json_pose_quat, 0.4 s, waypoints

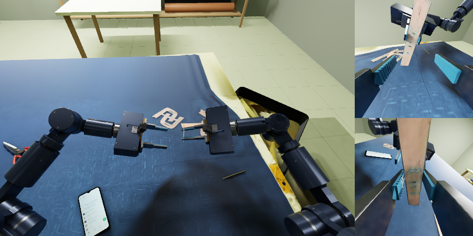R 511 -31 156, 6 96 -27, 94 4 34, 28. L 506 46 138, 1 -97 -26, -100 -1 0, 71. Base. Head 0 49. Camera 151 0 652, 66 0 -75, 0 -100 1
{"right": {"position": [0.511, -0.031, 0.156], "rotation": [0.329, -0.472, -0.643, -0.506], "gripper": 0.028}, "left": {"position": [0.506, 0.046, 0.138], "rotation": [0.429, 0.561, -0.560, 0.434], "gripper": 0.071}, "base": [0.000, 0.000, 0.000], "head": [0.000, 0.848]}

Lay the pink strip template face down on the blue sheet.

{"right": {"position": [0.516, -0.044, 0.137], "rotation": [0.225, -0.433, -0.724, -0.488], "gripper": 0.022}, "left": {"position": [0.506, 0.056, 0.159], "rotation": [0.429, 0.562, -0.560, 0.432], "gripper": 0.070}, "base": [0.000, 0.000, 0.001]}
